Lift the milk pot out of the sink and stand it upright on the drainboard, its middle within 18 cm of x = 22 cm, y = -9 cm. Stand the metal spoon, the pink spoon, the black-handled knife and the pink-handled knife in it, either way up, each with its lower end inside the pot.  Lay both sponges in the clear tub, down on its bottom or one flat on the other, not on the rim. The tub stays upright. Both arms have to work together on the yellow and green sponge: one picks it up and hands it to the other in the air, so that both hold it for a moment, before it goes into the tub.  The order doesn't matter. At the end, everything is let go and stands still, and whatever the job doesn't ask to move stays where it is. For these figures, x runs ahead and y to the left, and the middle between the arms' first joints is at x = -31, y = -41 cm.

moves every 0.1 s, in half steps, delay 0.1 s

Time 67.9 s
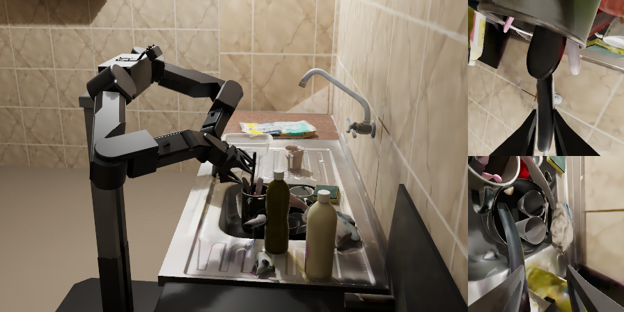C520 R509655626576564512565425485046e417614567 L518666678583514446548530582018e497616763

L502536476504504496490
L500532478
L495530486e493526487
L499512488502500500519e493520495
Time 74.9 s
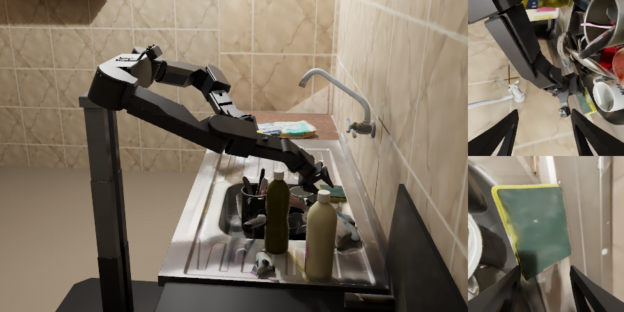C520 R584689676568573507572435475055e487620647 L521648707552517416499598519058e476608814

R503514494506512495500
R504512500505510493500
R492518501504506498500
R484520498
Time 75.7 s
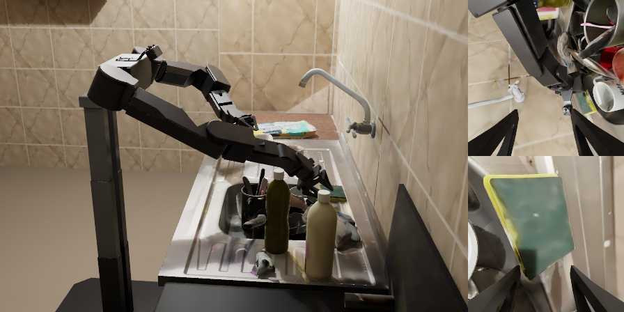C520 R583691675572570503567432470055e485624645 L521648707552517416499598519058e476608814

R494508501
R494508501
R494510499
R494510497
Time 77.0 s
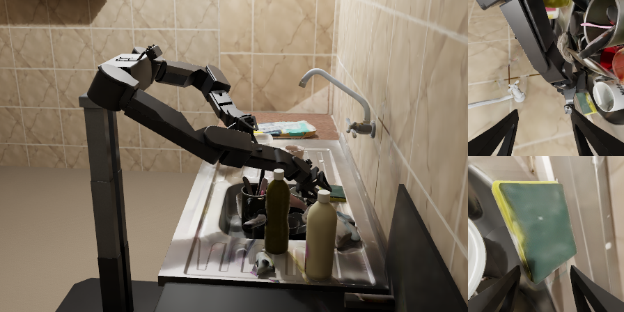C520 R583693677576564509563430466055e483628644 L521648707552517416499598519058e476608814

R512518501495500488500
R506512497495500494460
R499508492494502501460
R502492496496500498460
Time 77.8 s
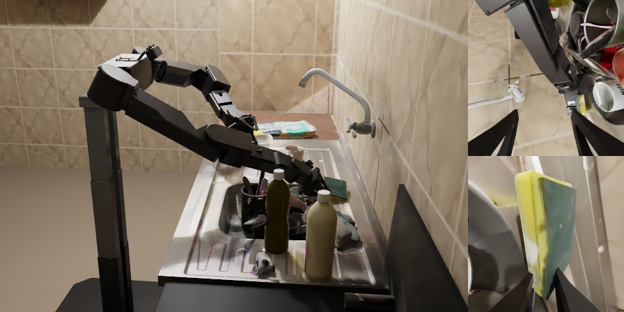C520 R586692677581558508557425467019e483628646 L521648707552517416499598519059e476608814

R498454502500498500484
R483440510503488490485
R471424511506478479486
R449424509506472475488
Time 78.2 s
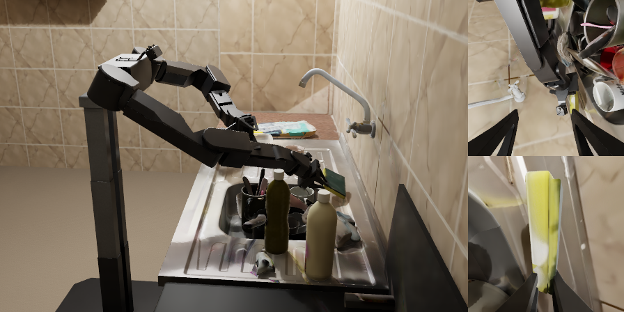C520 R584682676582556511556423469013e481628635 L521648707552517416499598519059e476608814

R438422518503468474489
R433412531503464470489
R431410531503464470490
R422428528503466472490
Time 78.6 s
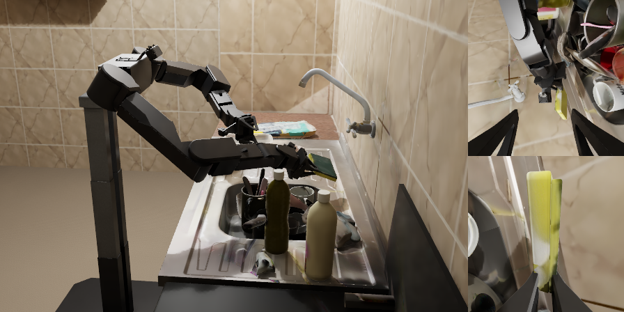C520 R573667676587540529546415476012e472631615 L521648707552517416499598519059e476608814

R420442520503468474490
R416464521502470478490
R419474518502472478490
R435486517500478484490
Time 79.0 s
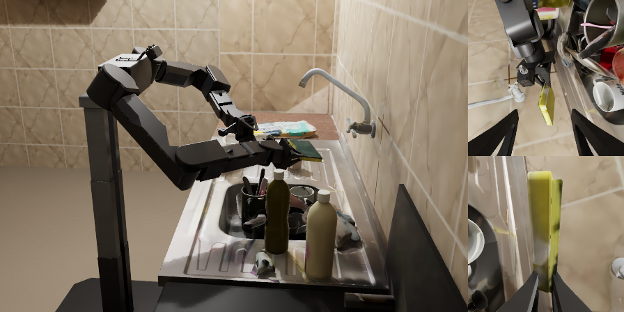C520 R559655678585522547534408482012e464631602 L521648707552517416499598519059e476608814

R435496515499480486490
R433494515500478482490
R431502513501480486490
R456510506499488494490
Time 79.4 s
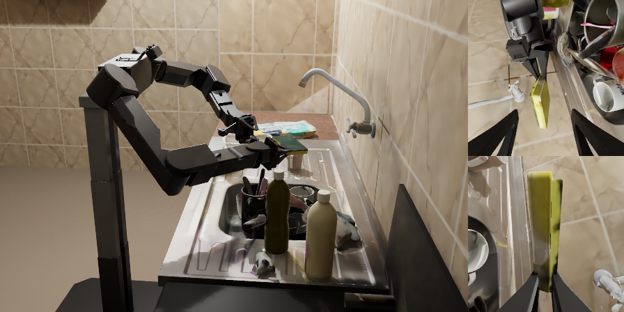C520 R547652680580510559524404485012e457632596 L521648707552517416499598519059e476608814

R465504510499490494490
R467498509499490490490
R463504508499490492490e479512490
R468512505500492496490e481512492
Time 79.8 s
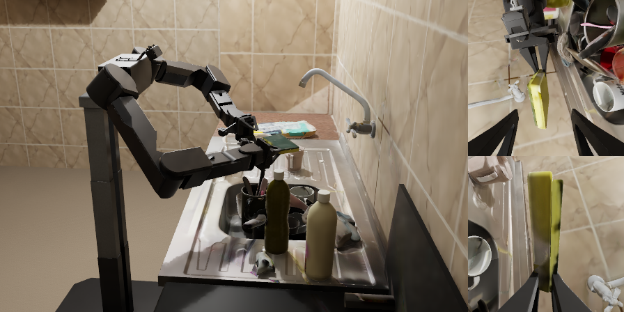C520 R540652681576506565519403486012e454633593 L521648707552517416499598519059e476608814

R476504504500494496490
R482496502499494494490
R482496504499494494490
R480504504498494496490
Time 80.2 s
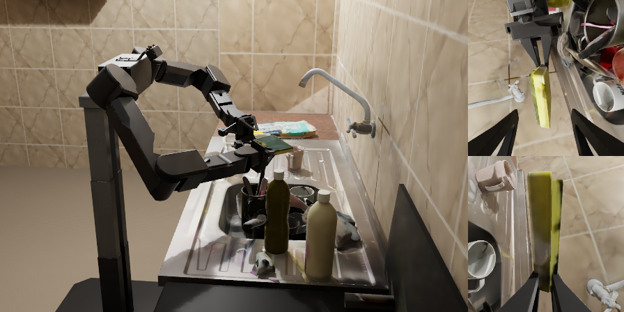C520 R536652681573503568517403486011e451634592 L521648707552517416499598519059e476608814

R480502504500494496490
R484502504500496496490
R490506505
R494506505
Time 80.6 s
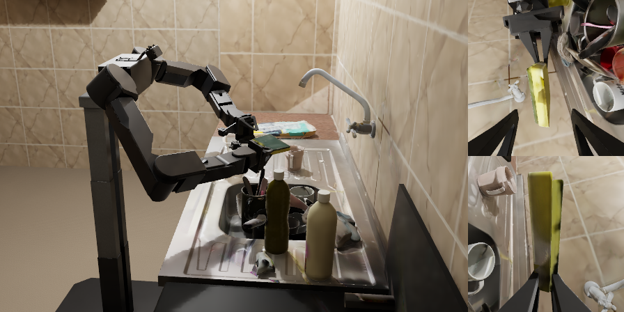C520 R533652681572501569516402485011e450635591 L521648707552517416499598519059e476608814

R494504505
R494504505
R496504504
R496504502
R498504502
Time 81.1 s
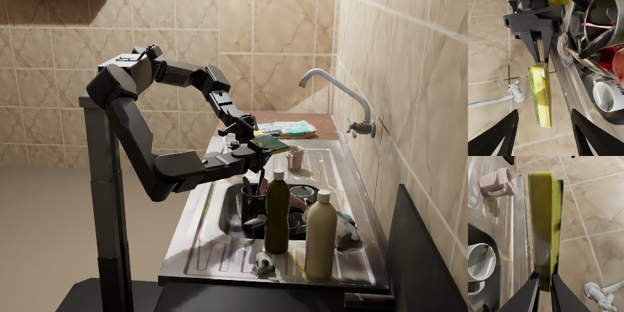C520 R533652682572501570515402486011e450635591 L521648707552517416499598519059e476608814

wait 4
L509498491497506512500
L518496484494512525500
L531494471497508514500
L538488454496504502500
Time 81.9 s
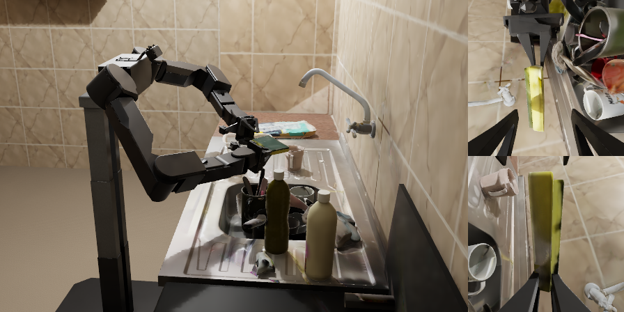C520 R533652682571501570515402486011e450635591 L522650707547522414487598517059e476608813

L525494433496506500500
L523502433
L518496458500502498460
L510490477500502498460
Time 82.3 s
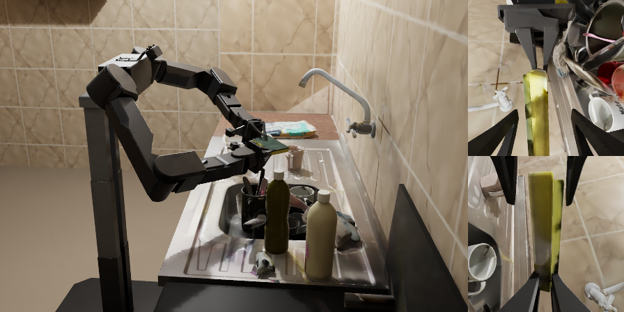C520 R533652682571501570515402486011e450635591 L527651698545522413485597517052e481609807

L505488487498502498460
L503490488498500498476
R502496498 L503494490500500498490
R502496500 L501494488500502498490
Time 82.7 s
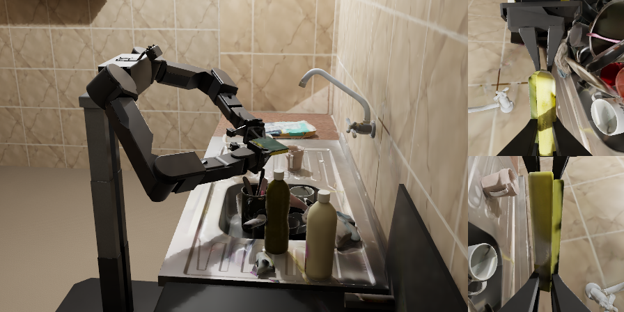C520 R533653682571502570515402486011e450635591 L528650697545521413486598516011e482610806

R500496500 L501496490500502498490
R500496500 L501496490
R500496502 L499496492
R498496502 L497496494
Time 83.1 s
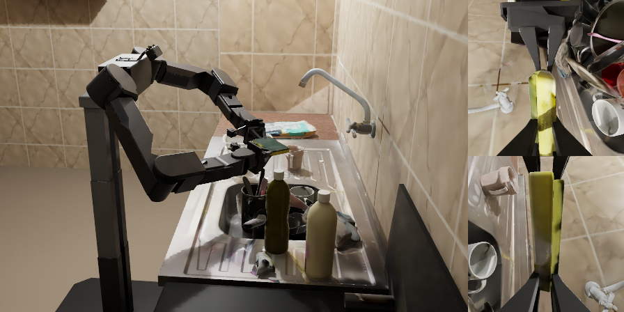C520 R533653681572501569515402486011e450635591 L528650696545521413486598516011e483610805

R498496504 L498498496
R498498504 L498498496
R496498502500498500536 L498498496
R496498502500500500536 L498498496
R498498500500500500528 L498496498
R502502496500500500507 L498500504
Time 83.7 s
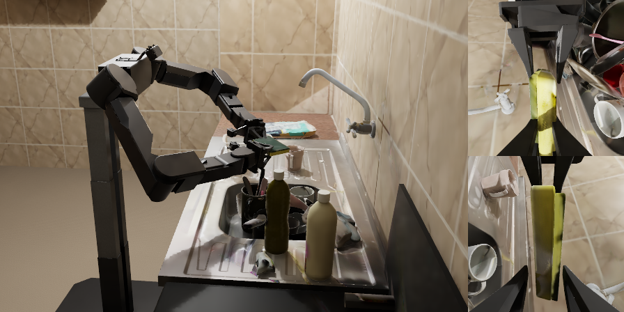C520 R532652682571501570515402486042e449635590 L529649695544520413486598516011e483610805

R485504475 L492498523
R466504457 L484494540
R457516454493500513500 L480496564502494504490
R460526464488498523500 L482498578505490506490
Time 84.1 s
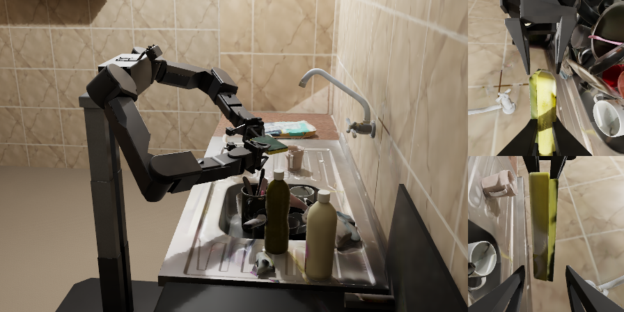C520 R529652678571503570516402487045e447633587 L527649698544520413486598516011e481609807

R470516481488494523493 L482500580503486510490
R477512486486492525493 L482504580503484512490e446490560
R493500489489496515500 L482506560503490510490e456496545
R493498489491498513500 L484506562501488510490
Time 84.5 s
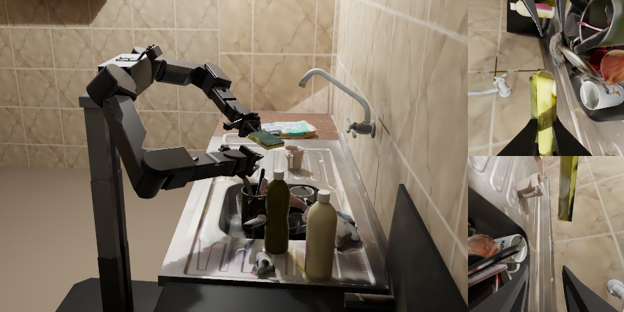C520 R523658674566522572535406497038e443627582 L525648712551525417480596518011e473605817

R487512487490496523500 L483510570503486512490
R488508485490496517500 L485510572503486512490
R494504482489498515500 L485512574503484512490
R486512485488496523500 L483512572503484514490
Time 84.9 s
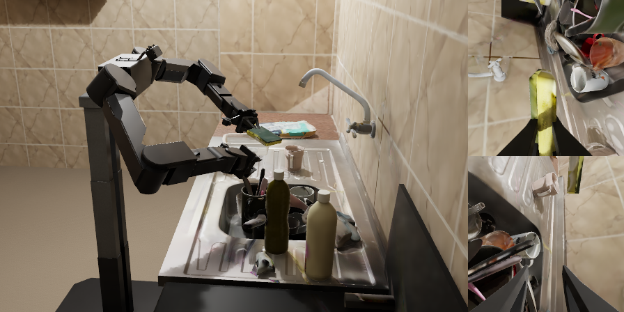C520 R520661672560536571548412504038e444622580 L524649724556530423473595517011e466602824

R491508487490496517500 L481512568503486512490
R494506484490498517500 L485512572505484510490
R488514483488496523500 L481514574503484514490
R494510481490498517500 L483512568503486512490
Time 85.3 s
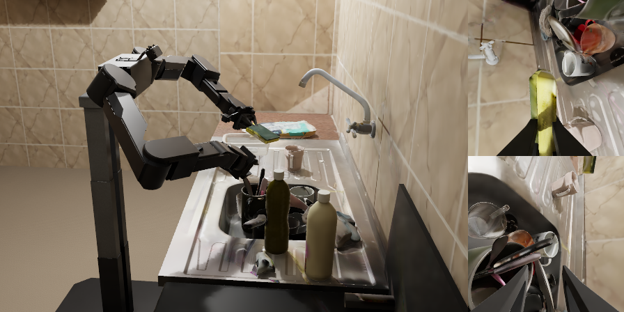C520 R516665671549551570562422513038e446618580 L523650736561535429465592516011e458598830

R498510478490500517500 L483514572505486512490
R495518474486498523500 L479516572503484514490
R502514478488500517500 L481512568503486512490
R506512479490500517500 L481514570505486512490
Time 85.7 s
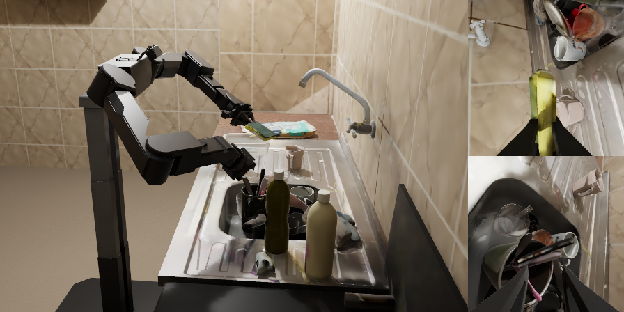C520 R512668668538563567572434521038e448615580 L521651749565541436458590515011e450594835

R494518484488498523500 L481512574505484514490
R501516488490498519500 L483510570503484512490
R501512490490498519500 L485506572503484510490e450486519
R499518486488498523500e524498516 L483510572503484514490
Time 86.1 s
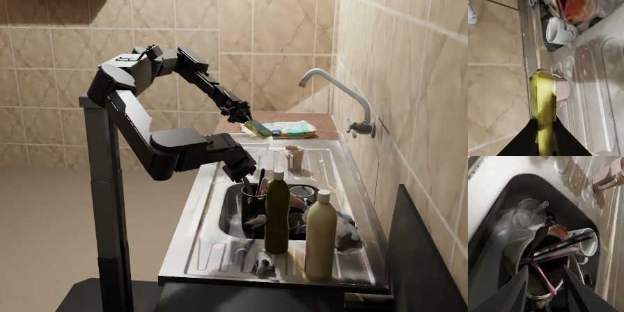C520 R510672666526574563581448528038e451612581 L519653762568548444450586513011e442590838

R503514490490498517500e522500516 L485510572505484512490
R510514495492500517500 L488508576505484510490
R508514495488498521500 L488510582505482512490
R512514497490500519500 L492510581507482509490
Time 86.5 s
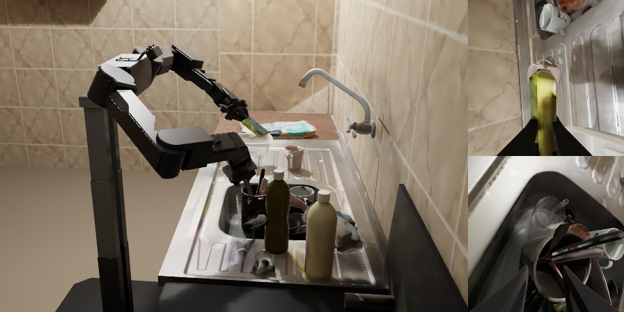C520 R507676664511582557587464535038e456612584 L517654772568554450443582510011e435587841

R512520499490500519500 L494508583505480510490
R508526495486498523500 L490508583505480512490
R512522499488500519500 L492504581507482507490
R514520503491502513500 L494504579505482508490
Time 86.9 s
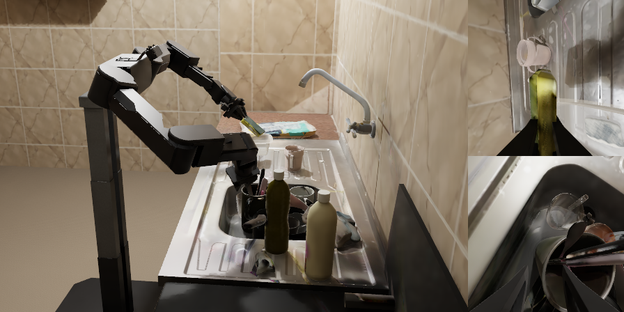C520 R506681665496586550590481540038e463611590 L515656785569560459436577507011e430584842

R510522497493500513500 L493506569505484510490
R508522497493500513500 L497504569505484506490
R512512499495502507500 L500498556502486504490
R512510499 L497506547505488506490
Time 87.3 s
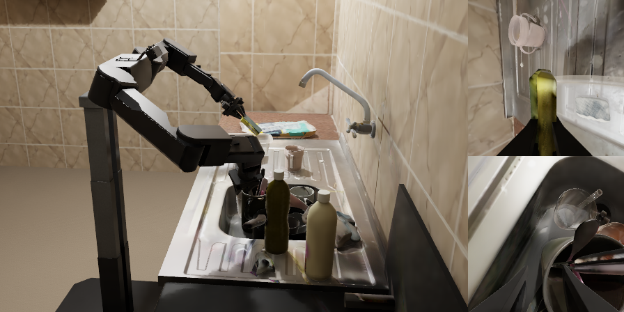C520 R506685665487588546591491542038e467612595 L514658795568565466432573503011e426582842

R508510499 L496508537504490504490
R506514501 L495510533502490504490
R504516502 L493512533502490504490
R502516500 L493514533502490504490
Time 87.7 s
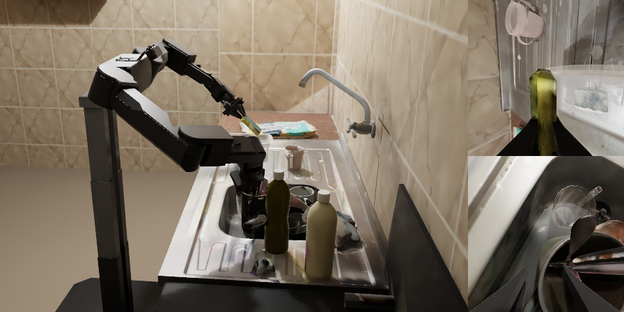C520 R507686665488588546591491541038e468612597 L514659799568567470431572502011e426582843

R498518500e507498509 L491514531503490506490
R498520500e509498509 L489518531503490508490
R498516496 L489518527503492506490
R510502499 L488516521502494504490
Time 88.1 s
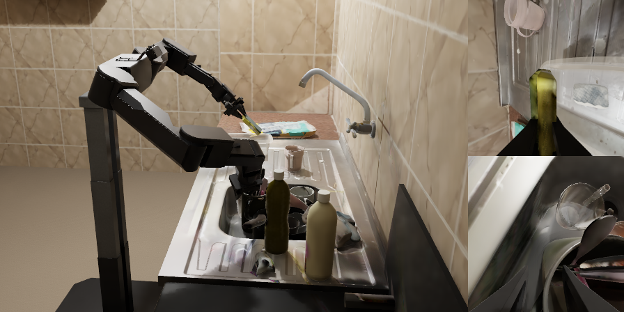C520 R506690665486588545591493541038e469612597 L515660802569567473430571499011e426582843

R510500499 L486514518501496506490
R508500499 L487512515
R508500499 L490508517
R508500499 L491508515
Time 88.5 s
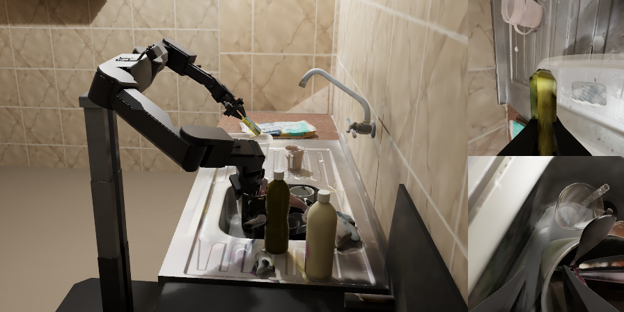C520 R506690665487588546591493541038e469612598 L515661802568568474429571499011e426582843

R506500499 L491508515
R504498498 L491506513
R504498498 L493504511
R504498498 L497502506
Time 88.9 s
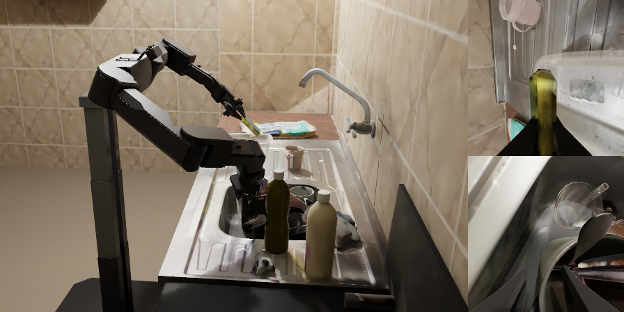C520 R507690665487588545591492541038e469612598 L514661803568569475429570498011e425582843

L498502502
hold
hold
R498500502500500502463 L504522504
R496502502500500502463 L509542505500498498490
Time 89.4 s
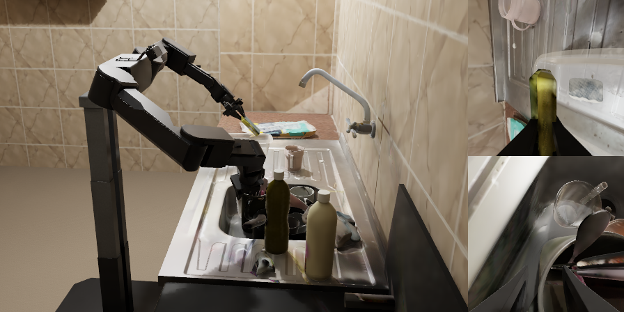C520 R507690665487588545591492541030e469612598 L514662804568569475429570498011e426582843

R496502502500500500478 L510560503
R496502502500500500494 L515562488498502500490
R496502504500500502494 L518558484
R496502502500500502494 L517558492500502498490
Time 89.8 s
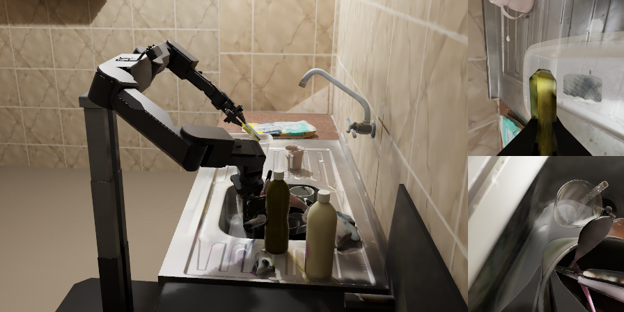C520 R507690665487588545591493541008e469612598 L515671807570568477429571495011e430585842

R494484503 L511550491
R494466501 L507540487
R496438498 L505524489
R500416500 L505516489
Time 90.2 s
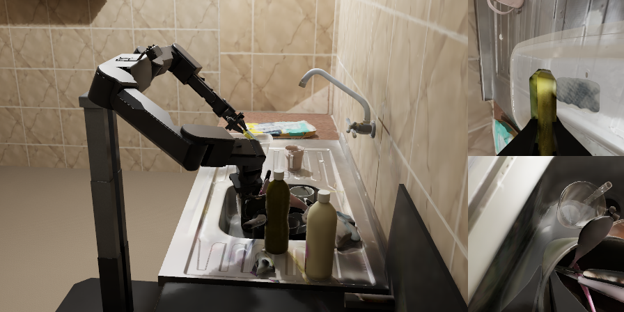C520 R506688665485589544591496540008e469611598 L516678807570567477430571495011e435589841

R502438498503498494494 L505510489
R498442500 L503508488500504500540
R488432499 L503506488500504500540
R494432501 L503506488500502500540
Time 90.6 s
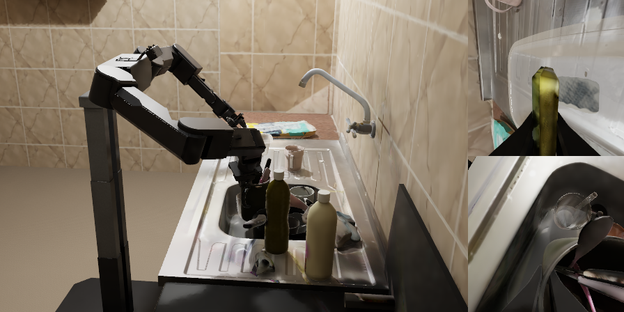C520 R505677665486588544592495540008e468604594 L516679808570568477430571495029e435590841

R502430500502502496494 L505504487500502498531
R492428505502506500494 L504504483498504498517
R494436501500504498494 L501504488500504500507
R499434512500508496494
